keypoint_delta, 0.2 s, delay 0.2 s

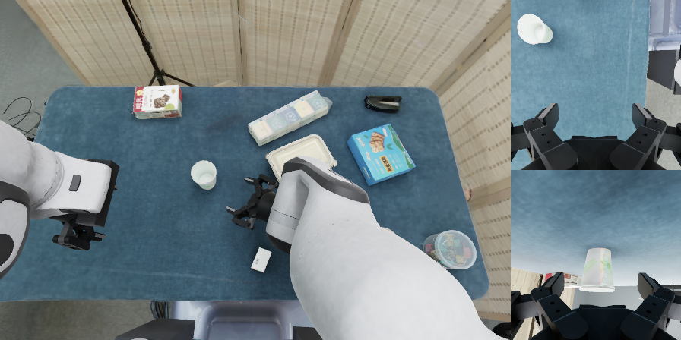R -49 736 203, -70 57 43, -51 3 -86, 85. L -285 515 110, 0 100 0, -7 0 -100, 85. Camera 821, 0 94 35, 100 0 0

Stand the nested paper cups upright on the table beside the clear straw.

R481525507500486509493484514
